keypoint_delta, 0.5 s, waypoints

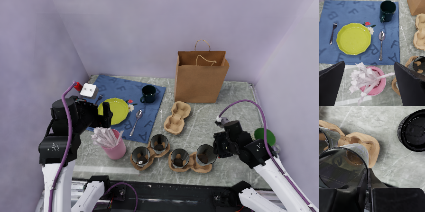R 251 765 278, -25 85 47, 96 14 25, 4. L -231 585 370, 20 44 88, 98 -1 -22, 87. Camera 935, 0 83 56, 100 0 0

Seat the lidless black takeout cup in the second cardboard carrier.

R497510505507502501498501498 L500500500505500499496500501
